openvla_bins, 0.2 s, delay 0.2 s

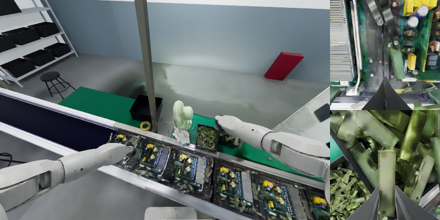R 483 186 966, 45 51 74, 61 43 -67, 22. L -227 341 888, 5 52 85, 95 23 -19, 0. Base. Camera 968, 0 -66 -75

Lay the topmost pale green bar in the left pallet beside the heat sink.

128 127 128 129 128 128 45 128 128 128 128 128 128 0 128 128 128
